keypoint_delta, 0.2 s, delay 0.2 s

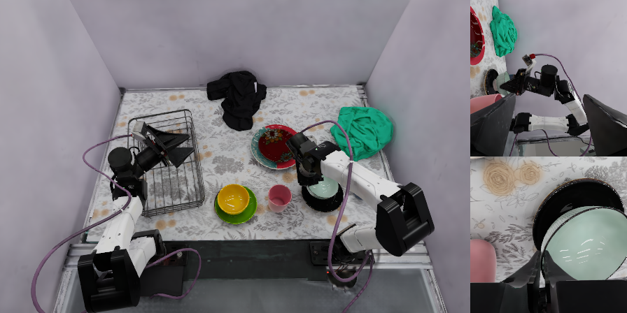R 223 867 405, 12 94 32, 99 -13 2, 4. L -163 674 448, 74 -4 67, 1 -100 -8, 78. Camera 960, -2 86 51, 100 3 0

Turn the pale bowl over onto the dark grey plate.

R506523497528499496518497495 L494513497489505517492515503
